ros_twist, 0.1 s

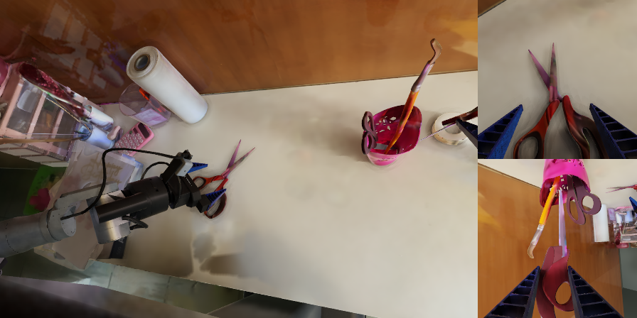R 351 -366 283, 66 62 -42, -66 75 7, 41. L 310 140 45, 48 -49 -73, -71 -71 0, 95. Camera 155 -209 703, 28 38 -88, 12 -93 -36

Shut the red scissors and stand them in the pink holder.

right_twist: {linear: {x: 0.021, y: 0.000, z: 0.000}, angular: {x: 0.10, y: 0.08, z: -0.07}}
right_gripper: {position: 0.000}
left_twist: {linear: {x: 0.000, y: 0.000, z: 0.000}, angular: {x: 0.00, y: 0.00, z: 0.00}}
left_gripper: {position: 0.096}
